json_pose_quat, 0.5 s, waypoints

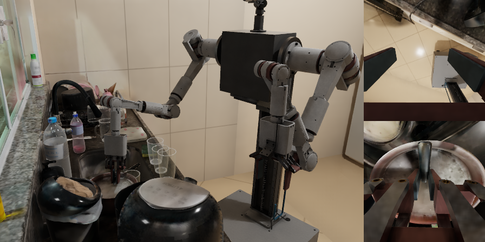R 689 -189 68, 15 12 -98, -63 78 0, 13. L 523 415 258, -1 3 -100, 1 -100 -3, 78. Base. Head -34 49. Camera 1233 819 730, -63 -70 -34, -74 67 0
{"right": {"position": [0.689, -0.189, 0.068], "rotation": [0.091, -0.330, 0.939, 0.030], "gripper": 0.013}, "left": {"position": [0.523, 0.415, 0.258], "rotation": [0.013, -1.000, -0.006, 0.006], "gripper": 0.078}, "base": [0.000, 0.000, 0.000], "head": [-0.600, 0.849]}

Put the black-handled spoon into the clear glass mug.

{"right": {"position": [0.640, -0.217, 0.185], "rotation": [0.073, -0.389, 0.918, 0.012], "gripper": 0.000}, "left": {"position": [0.524, 0.415, 0.258]}}
